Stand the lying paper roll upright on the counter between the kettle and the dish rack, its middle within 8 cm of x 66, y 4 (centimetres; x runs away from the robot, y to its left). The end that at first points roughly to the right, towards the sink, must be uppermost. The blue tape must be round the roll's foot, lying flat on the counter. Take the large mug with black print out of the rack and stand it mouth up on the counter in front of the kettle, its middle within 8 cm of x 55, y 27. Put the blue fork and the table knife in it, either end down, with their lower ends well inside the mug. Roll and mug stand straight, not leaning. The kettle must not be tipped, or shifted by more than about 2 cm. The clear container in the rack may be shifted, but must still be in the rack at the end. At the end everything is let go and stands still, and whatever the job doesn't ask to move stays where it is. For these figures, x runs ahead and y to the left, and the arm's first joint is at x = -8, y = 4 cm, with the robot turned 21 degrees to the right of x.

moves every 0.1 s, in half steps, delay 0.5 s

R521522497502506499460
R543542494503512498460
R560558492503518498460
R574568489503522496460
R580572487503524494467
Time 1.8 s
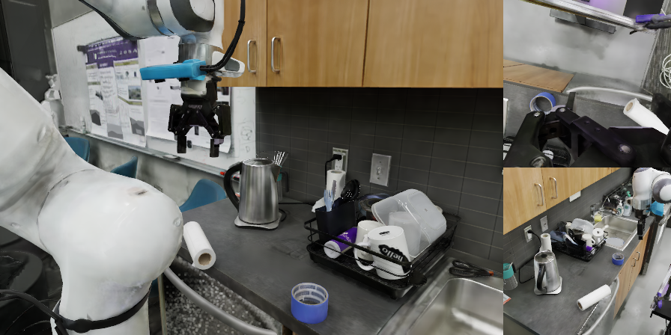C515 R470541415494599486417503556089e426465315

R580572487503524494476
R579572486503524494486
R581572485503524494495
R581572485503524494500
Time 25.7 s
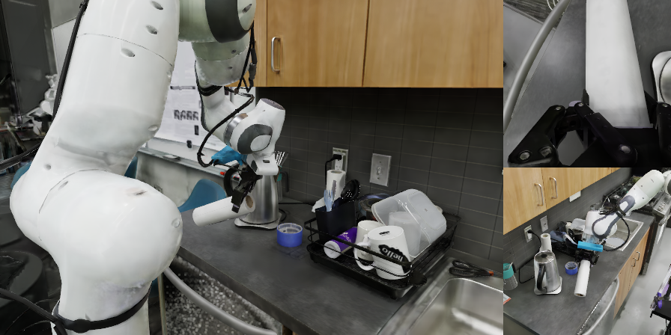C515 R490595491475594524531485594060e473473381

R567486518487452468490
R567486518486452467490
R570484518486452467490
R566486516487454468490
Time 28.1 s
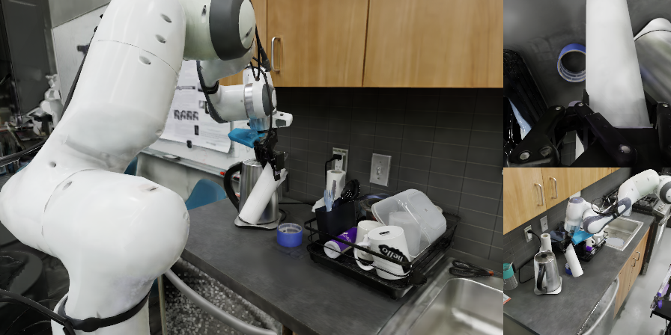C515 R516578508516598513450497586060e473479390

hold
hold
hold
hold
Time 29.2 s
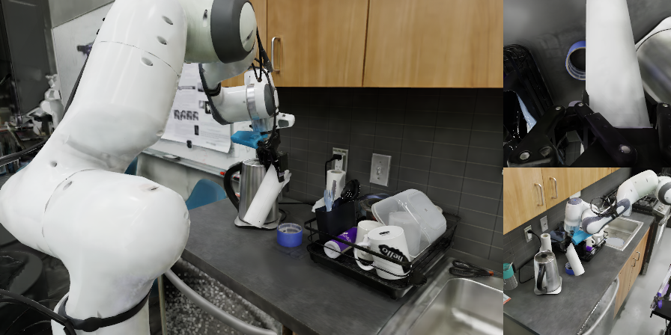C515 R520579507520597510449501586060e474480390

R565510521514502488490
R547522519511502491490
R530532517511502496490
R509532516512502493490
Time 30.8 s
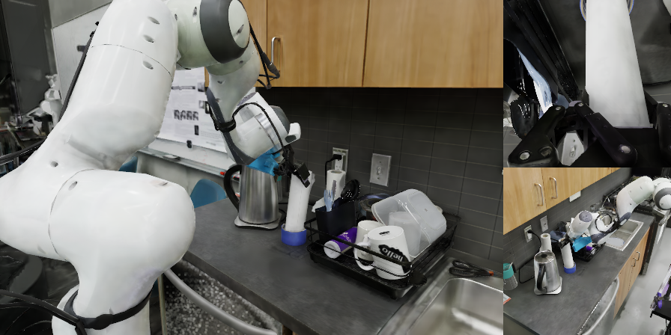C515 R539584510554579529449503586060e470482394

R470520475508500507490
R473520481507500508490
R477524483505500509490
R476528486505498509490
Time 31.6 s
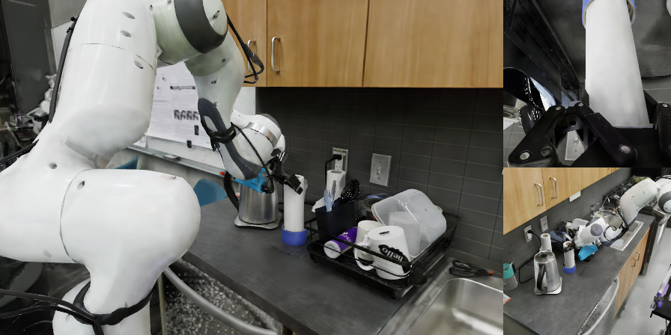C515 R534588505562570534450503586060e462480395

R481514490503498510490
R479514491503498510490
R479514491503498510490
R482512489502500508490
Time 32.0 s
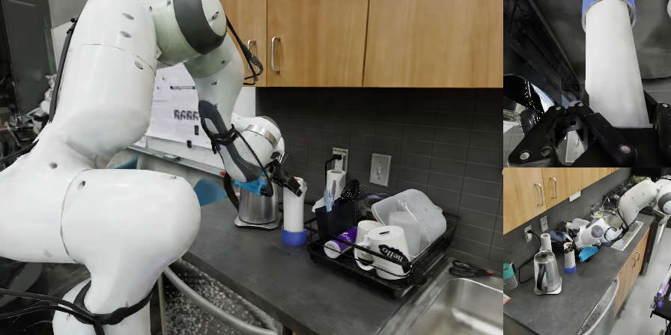C515 R533590505562570534450503586060e462481395

R490508490503500505490
R493502492
R497496495
R496496497
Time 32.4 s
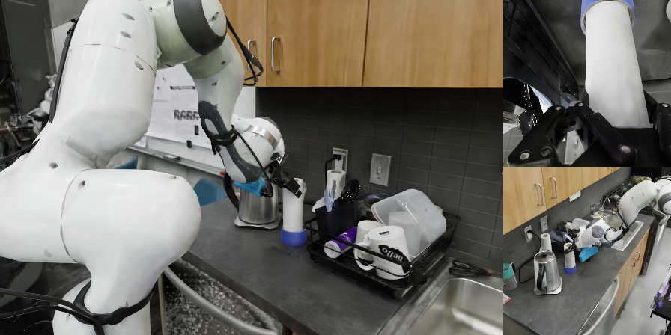C515 R532591505561571535449502586060e462481395

R496496497
R497496499
R497496499
hold
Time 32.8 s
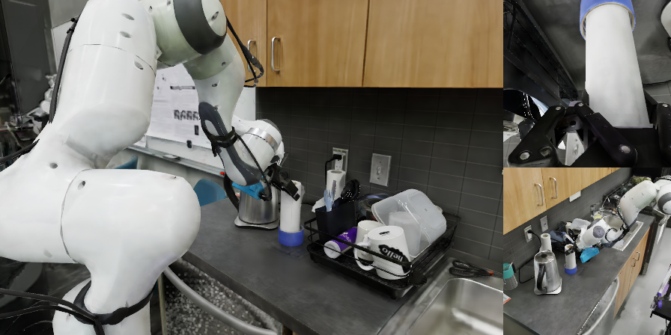C515 R531592504559572536449499586060e462481395

hold
hold
hold
hold
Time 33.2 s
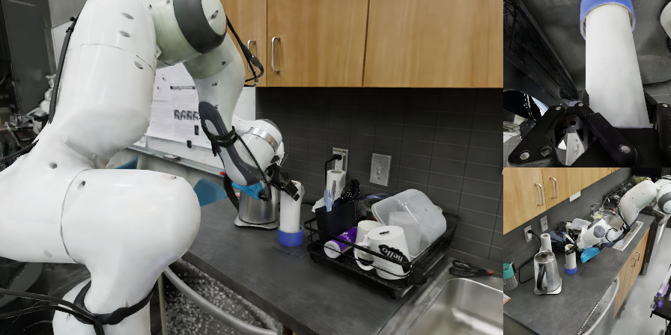C515 R531592504559572536449499586060e462481395

hold
R503500501500502500529
R503500501500502500529
R503500501500502500529
R503500501500502500522
R503502501500502500514
R502502499500502500505
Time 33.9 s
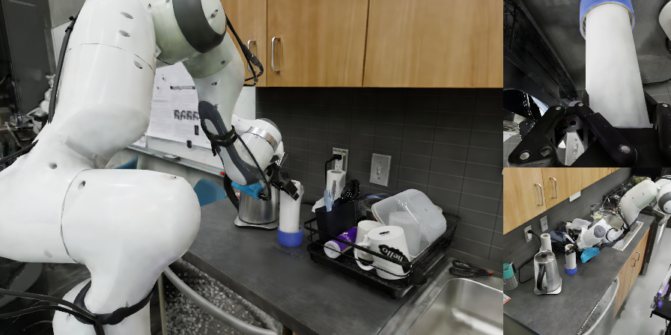C515 R531592504559572536449499586060e462480395

hold
hold
hold
hold
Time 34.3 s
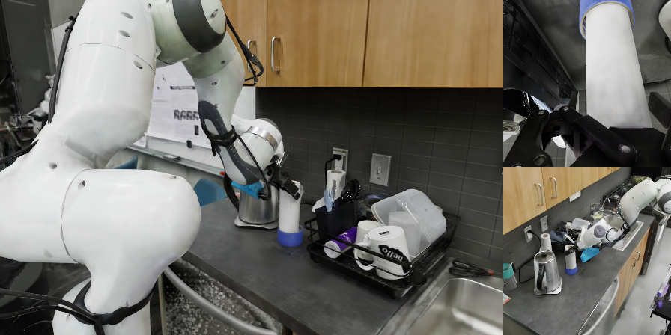C515 R531591504559572536449499586089e462480395

hold
hold
hold
R473468485
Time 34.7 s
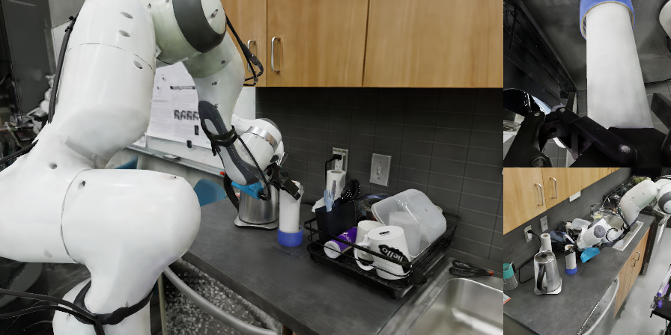C515 R531591503559572536449499586089e462480395

R446436468
R429410450
R421394432498502501500
R461412414495512503500
R500438402492518502500
R525464406490520503500
R543482409490522503500
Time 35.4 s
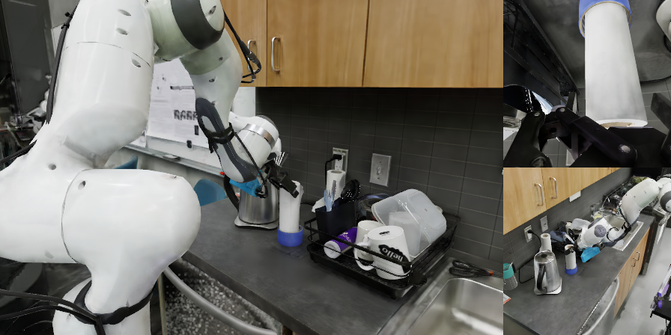C515 R527586503560571536450499586089e460476390

R552488413491524505500
R561490416491526505500
R564492418491526505500
R564494418490526503500
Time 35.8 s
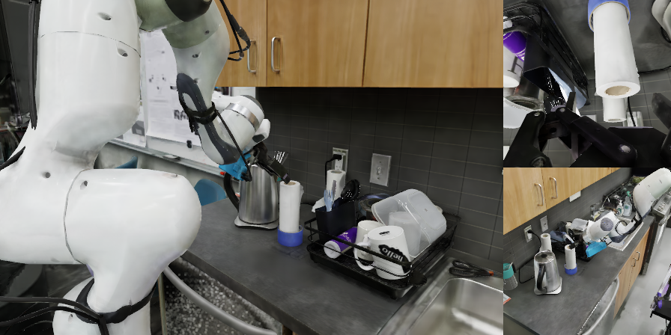C515 R523575494563571531456499590089e458469380

R564496421492526502500
R564502421493526504500
R564506421493526504500
R565510423493526504500
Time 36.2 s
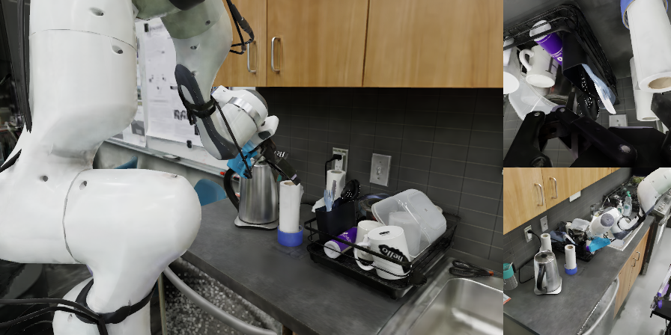C515 R531573481566573519470503595089e459466374

R563516424495526503500
R562520426495526503500
R560524432495526503500
R547522453497520504500
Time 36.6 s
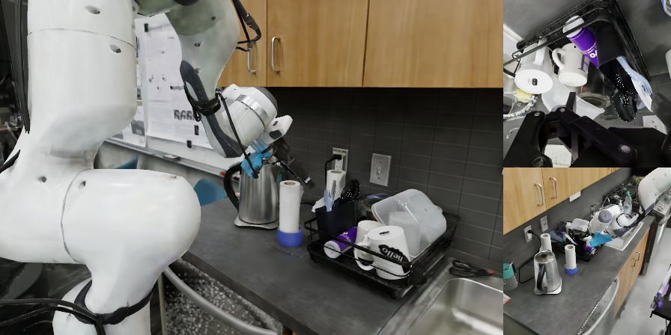C515 R541573470568573505485507599089e461465372

R541522463498518501500
R538522470498516501500
R535520473498514501500
R537518480498512501500
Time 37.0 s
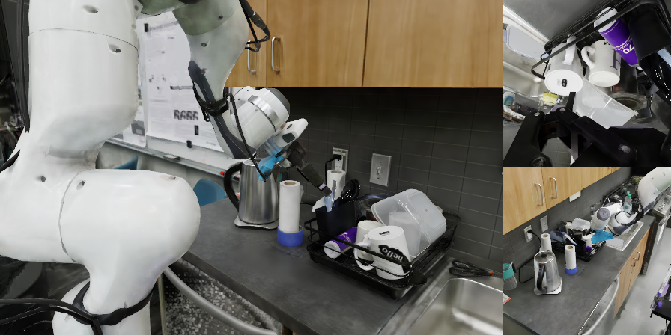C515 R551575456567573492500511599089e463465372

R535514485500512500500
R531510490500510500500
R529508495500508500500
R530506497500508500500
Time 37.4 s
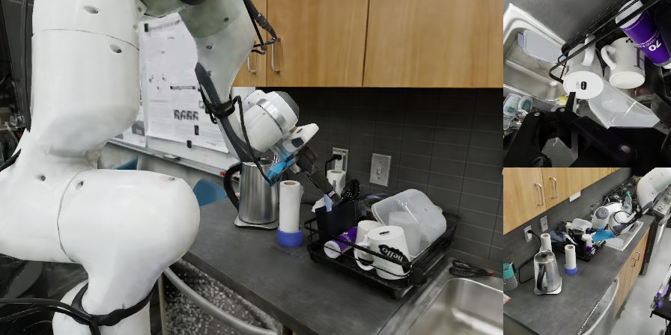C515 R556578450566574485509513599089e464466373

R530506497499508498500
R530506497499508498500
R527506503
R524504507
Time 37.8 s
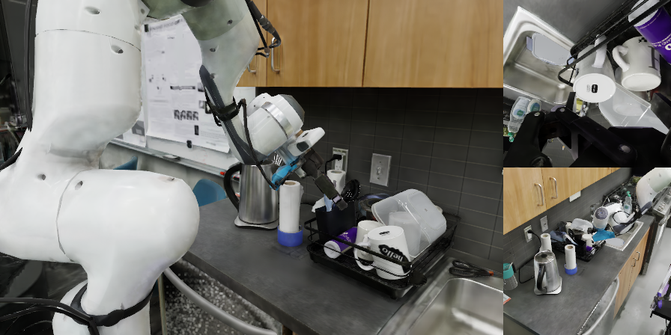C515 R558579446565574481513514598089e465466374

R521502509
R519500510
R519500510
R517500509
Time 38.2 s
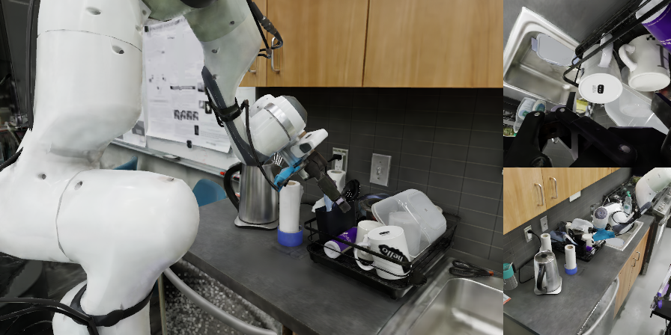C515 R560580444564574479516515598089e465467374

R511502508
R506502506
R502502503
hold
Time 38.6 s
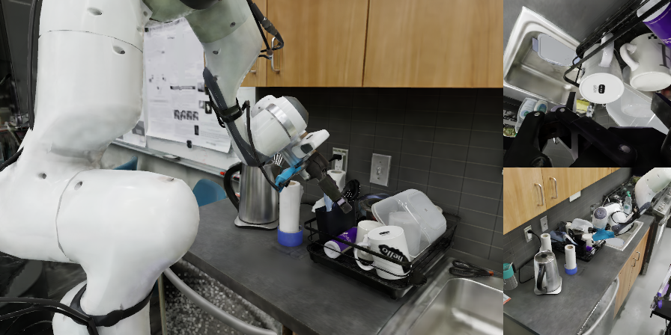C515 R561580444564574478517514598089e465467375

hold
hold
hold
R506522494505500504460
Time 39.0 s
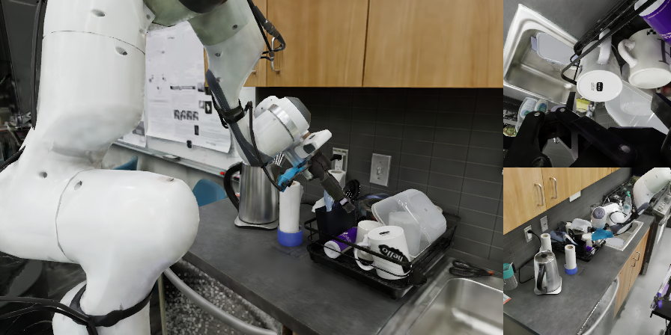C515 R563580445564573477518514597089e466468377

R512548489509504509460
R518570483511506512460
R519584480512506514460
R513566486510504510460
R509560488509504509465
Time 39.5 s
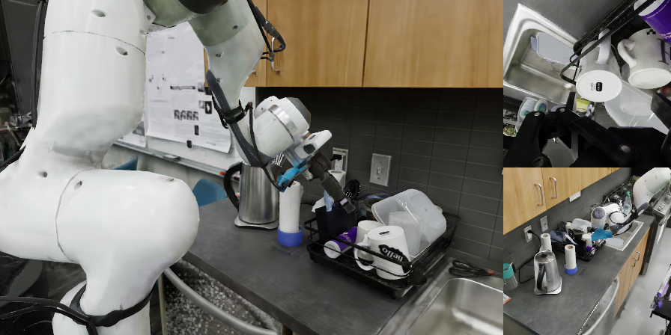C515 R563581445564573477518514597088e466468377

R505552493508502507474
R506546494508502507483
R503538496506502506493
R503532496
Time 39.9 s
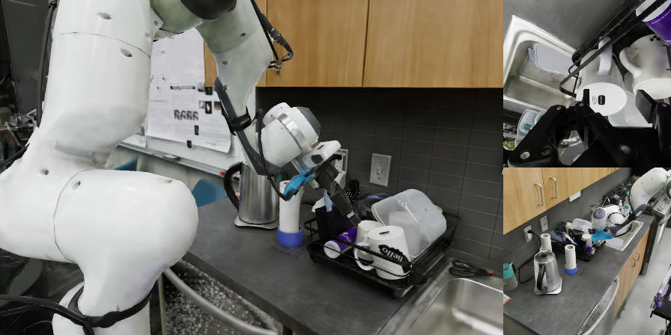C515 R566589443560577479521510597055e469470380

R504528500
R504526503
R506524503
R506524503
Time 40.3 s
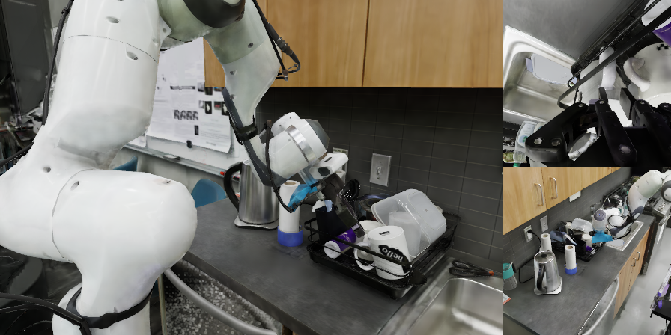C515 R568596441557580480523508597024e471473383

R509524504
R507522505
R505516504
R503512505
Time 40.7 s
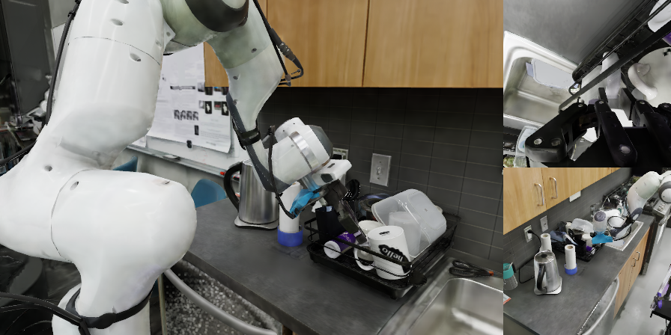C515 R569599440556581480523508597024e472474384

R500510504
R498508505
R498506505
R497506504
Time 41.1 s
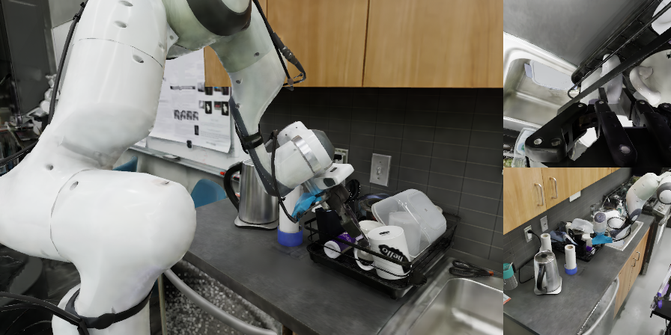C515 R570602439556581480523508597024e473476386

R497504504
hold
hold
hold
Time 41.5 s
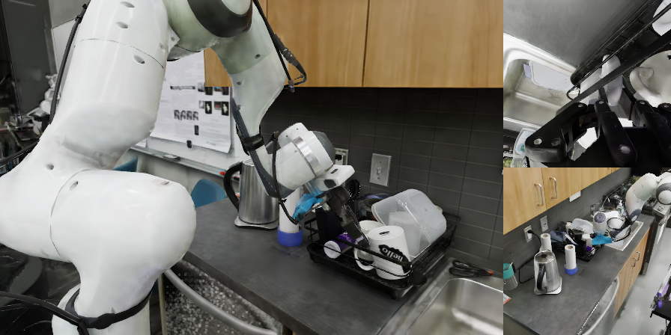C515 R571602440556581480523508597024e474476386

hold
hold
hold
R499500498500500500476
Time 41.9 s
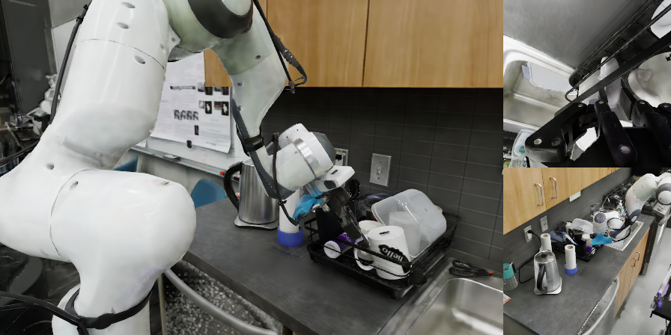C515 R571603440555581481522507597024e474476386

R499500498500500500476
R499500498500500500478
R499498498500500500484
R499498498500500500484
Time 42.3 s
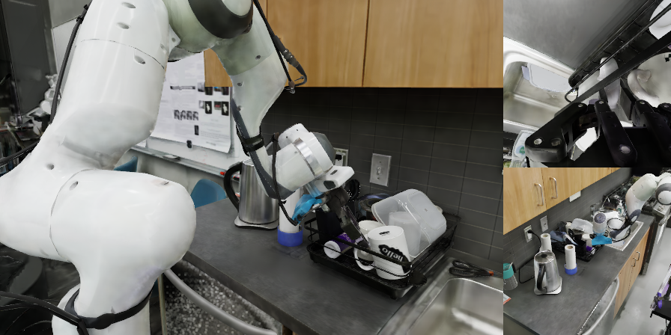C515 R570603440555581481523507597024e474477386

R499498498500500500484
R499498498
R499498498
R499498498
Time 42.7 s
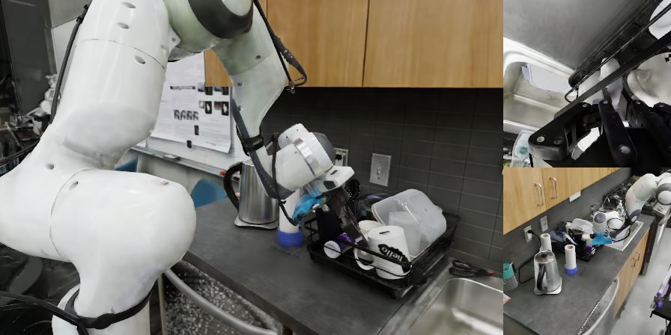C515 R570603440555581481523507597017e474476386

R499498498
R493460508
R486420519
R479380528
R475350530
R467342527
R458348531501498506490
R431366527507502517490
R414382523512504525490
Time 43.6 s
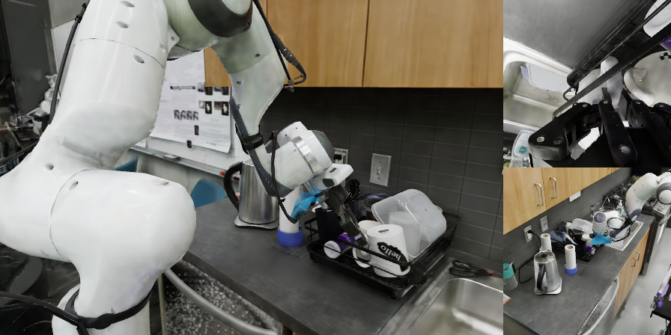C515 R570598443556581482523506597017e473474384

R399400515517506534490
R391412506520506539490
R388430501519508542490
R386446497520508544490
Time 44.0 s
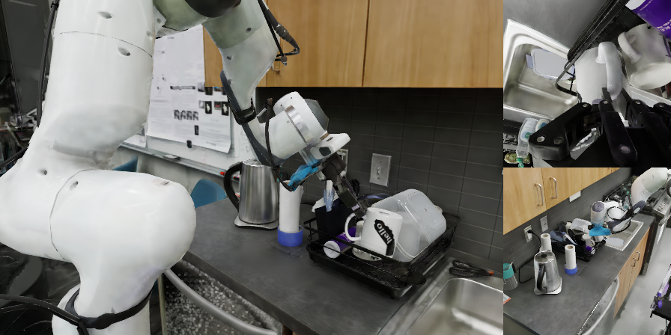C515 R566579446554582482525505597016e469468375

R412464494513504532490
R412478503516504532490
R408488512518506536490
R422492512513504532490
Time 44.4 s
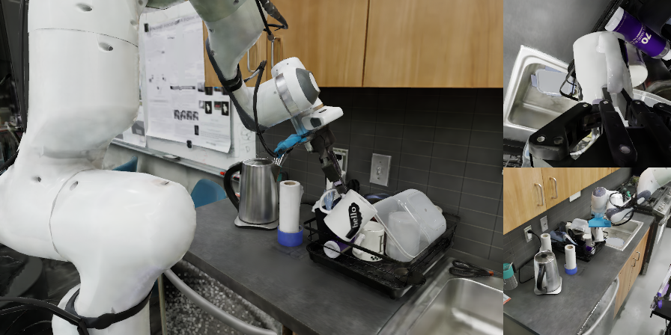C515 R553567450539592489530499595016e466463365

R419498520515504531490
R415504529516504532490
R422506528515504531490
R419512536518504531490
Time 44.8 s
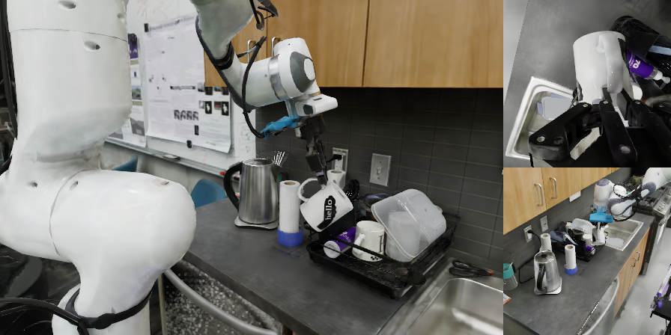C515 R543564451525597496535495594016e464461360

R419520543518504531490
R426522544517504530490
R426528553519504530490
R427532557521506529490
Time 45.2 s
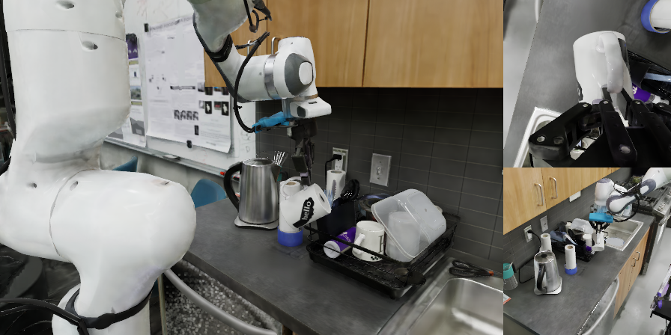C515 R532566455509600503540493591016e463461359

R433530556520506528490
R431530557520506528490
R427530559521506529490
R433526556520506528490
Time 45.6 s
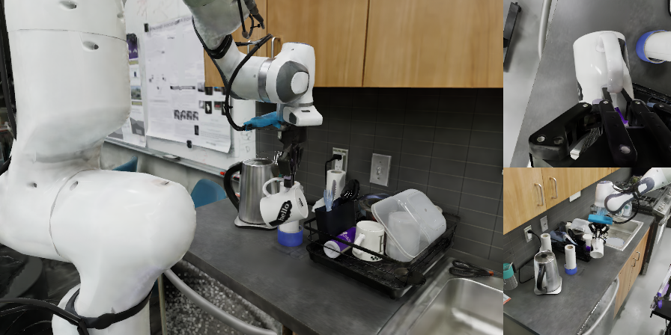C515 R522569460496599510545493589016e463461360

R431528557520508528490
R430528560521508529490
R434526555522508527490
R434526555522508527490
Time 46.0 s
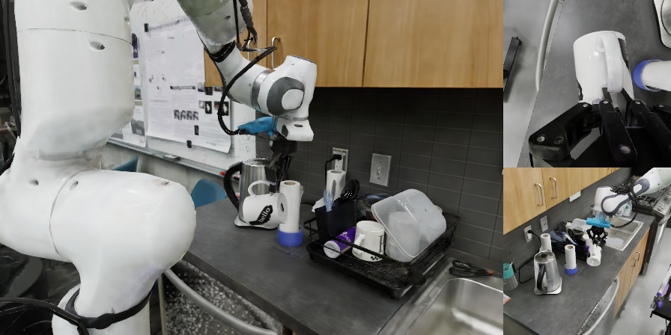C515 R512575467482597519550493587016e463462364

R433528556523508529490
R438524553520508528490
R437524556521508529490
R435524559521510529490
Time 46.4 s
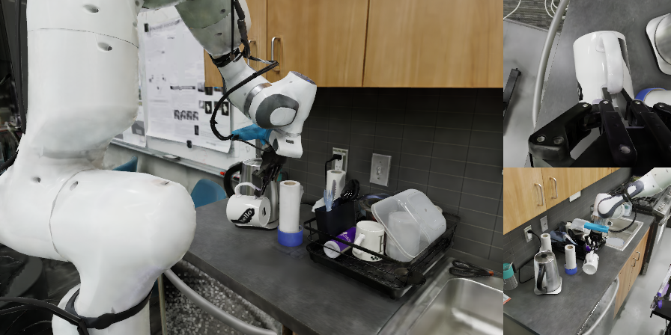C515 R502580474469591528555493584016e464464369

R434522562522510531490
R434524567522510531490
R433526569525510532490
R439522571525508532490
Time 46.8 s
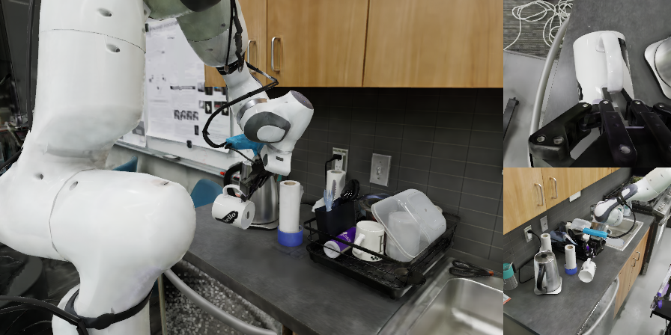C515 R491587482457582538560494580016e465467375

R438526574523508533490
R440526577524508535490
R451518568521506529490
R468518554511504516490
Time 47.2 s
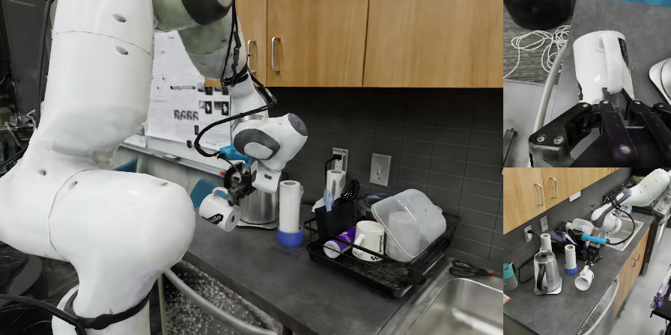C515 R481593488449571548565496576016e466471381

R484516541503504505490
R502508524493502492490
R513508511482504480490
R509500509484502484490
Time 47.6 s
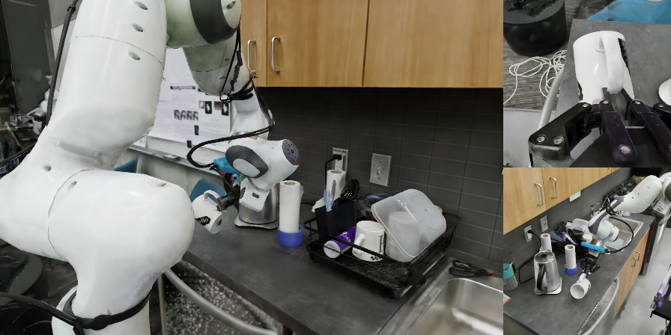C515 R472600495442560555569500572016e468475387

R506496503479500479490
R508494498476500477490
R508490498479502479490
R508492493478502478490
